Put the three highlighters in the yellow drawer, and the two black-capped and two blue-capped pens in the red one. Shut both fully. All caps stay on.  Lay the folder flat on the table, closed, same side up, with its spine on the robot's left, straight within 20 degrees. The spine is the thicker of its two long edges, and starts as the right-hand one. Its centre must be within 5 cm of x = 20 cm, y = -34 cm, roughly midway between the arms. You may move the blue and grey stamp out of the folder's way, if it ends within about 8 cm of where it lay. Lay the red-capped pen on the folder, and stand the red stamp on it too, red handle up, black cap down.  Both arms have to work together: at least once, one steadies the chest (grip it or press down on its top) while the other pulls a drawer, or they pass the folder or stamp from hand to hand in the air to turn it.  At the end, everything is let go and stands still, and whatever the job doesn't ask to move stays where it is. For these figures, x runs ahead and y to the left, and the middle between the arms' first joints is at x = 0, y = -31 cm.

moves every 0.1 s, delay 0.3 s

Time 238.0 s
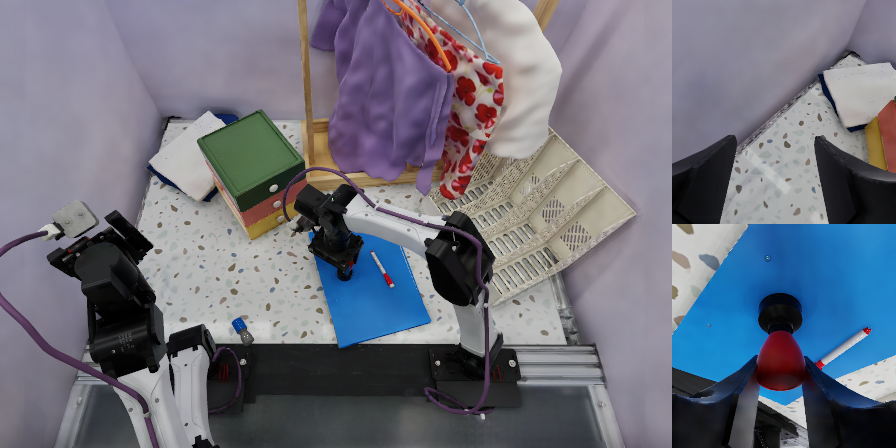C560 R509725346495600502552501585034 L397654331434515573573493568066

R508502493496500496490 L486491498502493507500
R505502495497500497490 L486492497502493507500
R503502497 L486491497502492507500
R502502498 L487492497502493507500
R501502499 L490493499502494505500
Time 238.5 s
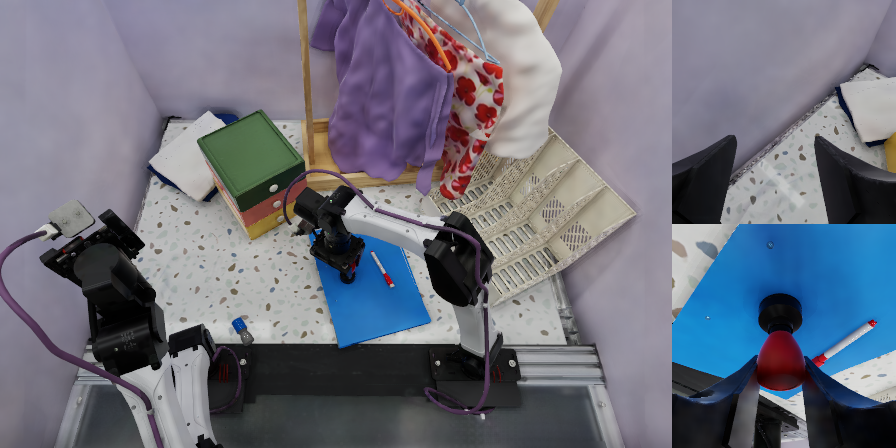C560 R511725344498600500552501585034 L394652330428510569569498573066

R500502499 L492494499502495504500
L493495499502496503500
L494495500502497503500
L494496500501497503500
L495497500501498502500
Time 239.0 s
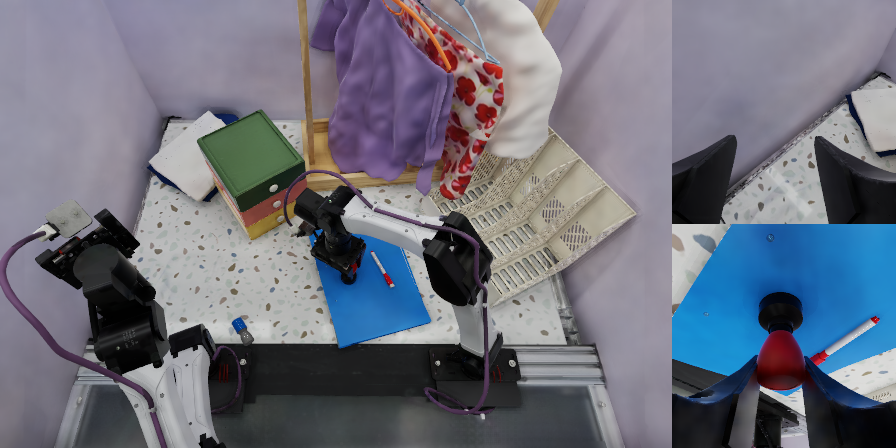C560 R512725344500600499552501585034 L392651329425506565566500575066

L496498500
L497499500
L501500502
L502501503
L501502502
